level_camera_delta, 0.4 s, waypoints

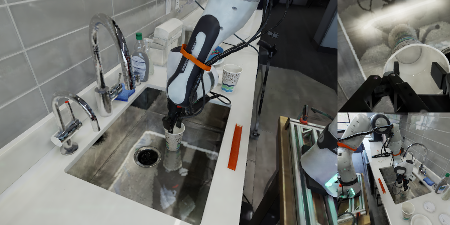R 52 586 648, 1 100 1, -63 1 -78, 52. Camera 693, 3 61 79, 100 -4 0

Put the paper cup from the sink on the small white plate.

R500510502499499501499
